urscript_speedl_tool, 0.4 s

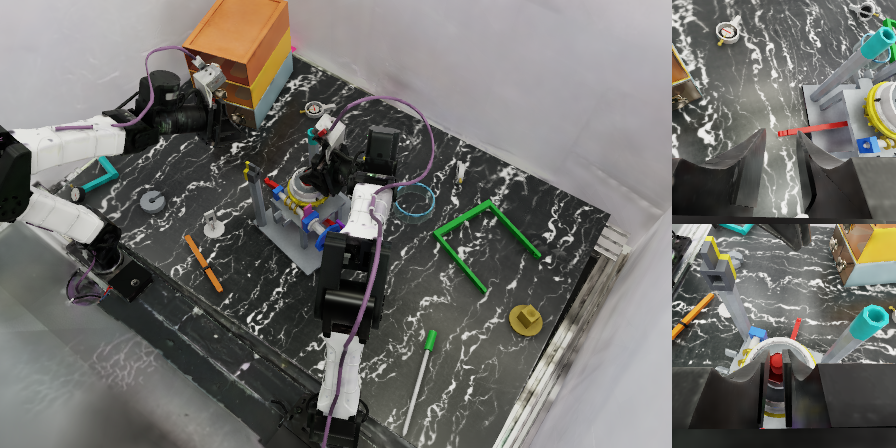R -53 921 693, -85 26 47, 48 0 88, 13. L -204 932 812, 81 39 44, 56 -28 -78, 30. Camera 1105, 1 85 53, 100 -1 0

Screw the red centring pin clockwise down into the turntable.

speedl(in_tool([-0.001, 0.002, -0.001, -0.20, 0.01, 0.06]), a=5) # right
rq_move(255) # right
speedl(in_tool([0.000, 0.000, 0.000, 0.00, 0.00, 0.00]), a=5) # left
rq_move(170) # left
